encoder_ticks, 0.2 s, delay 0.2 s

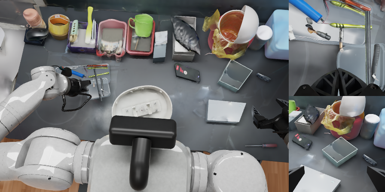R joints 4 51 -30 -121 50 8 33, 253 -426 229, 76 28 -59, 35 -93 2, 89. L joints 107 -20 -75 -113 -123 35 37, 302 269 70, 22 -31 -92, 28 -89 36, 4. Camera -2 -8 1165, 26 2 -96, 9 -100 0
2094,2631,1711,673,2616,2143,2427,89,3264,1823,1195,760,645,2451,2473,4

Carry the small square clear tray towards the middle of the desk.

2094,2631,1711,673,2616,2143,2427,89,3012,1590,1361,820,688,2519,2643,0
